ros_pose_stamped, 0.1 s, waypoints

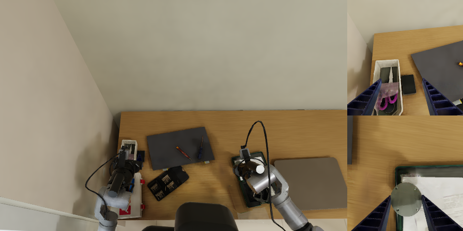R 419 -269 52, 48 13 -87, 26 -97 0, 51. L 414 274 165, 84 -5 -54, -6 -100 0, 70. Camera 62 47 1297, 45 3 -89, 6 -100 0
right_pose: {position: {x: 0.4194, y: -0.2690, z: 0.0518}, orientation: {x: -0.959, y: -0.125, z: -0.254, w: 0.034}}
right_gripper: {position: 0.0508}
left_pose: {position: {x: 0.4141, y: 0.2744, z: 0.1649}, orientation: {x: 0.878, y: -0.026, z: 0.478, w: 0.016}}
left_gripper: {position: 0.0702}

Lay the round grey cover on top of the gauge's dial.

right_pose: {position: {x: 0.3987, y: -0.2912, z: 0.0591}, orientation: {x: -0.958, y: -0.127, z: -0.256, w: 0.035}}
right_gripper: {position: 0.0104}
left_pose: {position: {x: 0.4143, y: 0.2744, z: 0.1649}, orientation: {x: 0.877, y: -0.026, z: 0.479, w: 0.017}}
left_gripper: {position: 0.0703}
